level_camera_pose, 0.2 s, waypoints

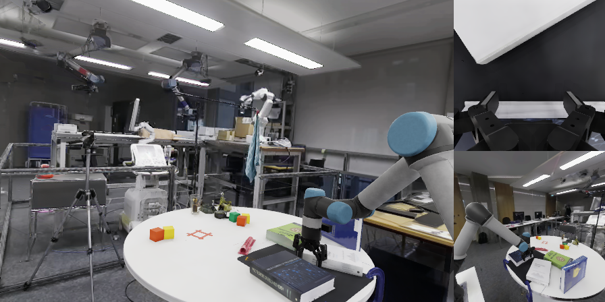R 369 494 1041, 0 100 0, 61 0 -79, 84. Camera 530, 0 6 100, 100 -7 0
R592623510500600500561500421084

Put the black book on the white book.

R590624511500600500562500421085
